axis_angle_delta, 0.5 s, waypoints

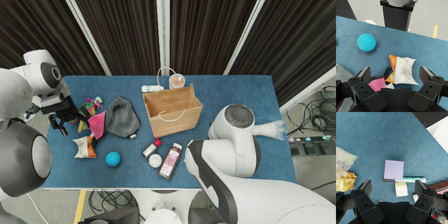R 353 -207 140, 0 -1 -100, -70 72 -1, 76. L 413 357 136, -62 -21 -76, -33 94 0, 85. Camera 182 -44 885, 39 2 -92, 2 -100 -2

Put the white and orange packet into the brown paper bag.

right position: 0.0 0.2 -2.1; rotation: 0.13 0.06 -0.99 4.4
left position: 0.4 1.3 -1.6; rotation: -0.16 0.56 -0.81 7.6
